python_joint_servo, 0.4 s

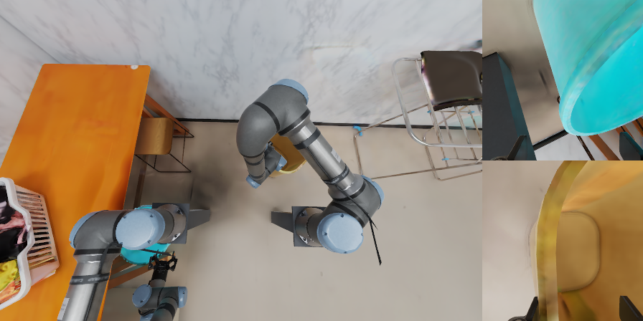R joints -44 -160 -123 12 72 2, 439 -156 419, 22 -22 -95, 66 -69 31, 74. L joints -266 -168 -116 -35 85 25, -194 447 371, 74 14 -65, 16 91 37, 88. Camera 67 1 1514, 27 0 -96, 2 -100 0
right.servo_j([-0.762, -2.794, -2.142, 0.215, 1.260, 0.040])
right.gripper.move(0.074)
left.servo_j([-4.645, -2.926, -2.028, -0.611, 1.483, 0.434])
left.gripper.move(0.088)

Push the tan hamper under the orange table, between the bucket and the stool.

right.servo_j([-0.771, -2.804, -2.131, 0.210, 1.265, 0.037])
right.gripper.move(0.034)
left.gripper.move(0.087)
